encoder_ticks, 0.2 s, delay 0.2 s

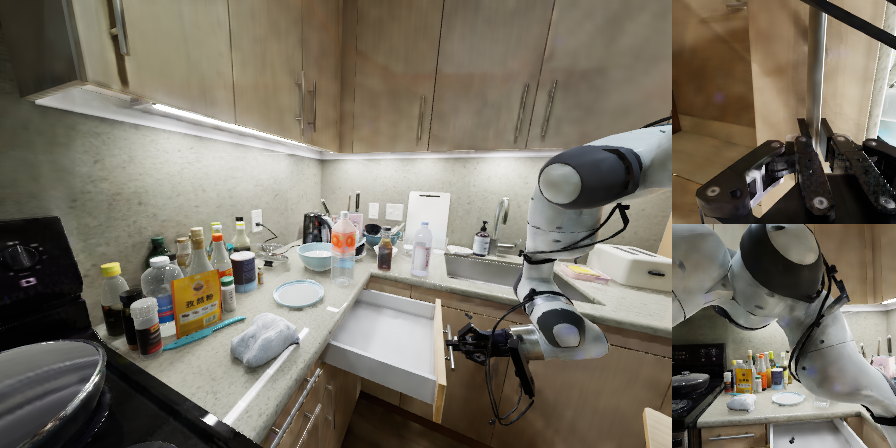R joints -26 52 -20 -123 112 102 -76, 489 -236 -83, 82 40 -41, 37 18 91, 13. Camera 268 438 434, 76 -62 -21, -63 -77 3
1757,2634,1822,646,3327,3212,1188,13

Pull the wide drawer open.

1761,2630,1825,645,3326,3224,1186,0
